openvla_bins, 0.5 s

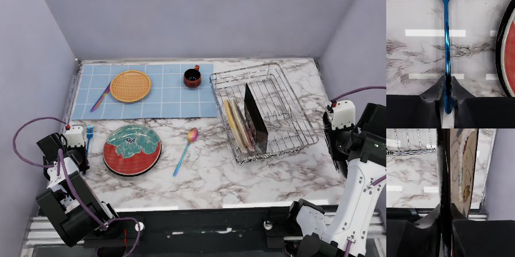R 415 59 793, 8 -11 99, 97 -22 -11, 10. L -403 119 992, -6 -15 99, 100 -5 5, 8. Camera 953, 1 -50 -86

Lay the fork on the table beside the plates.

141 162 150 119 149 125 0 128 126 124 128 128 128 60
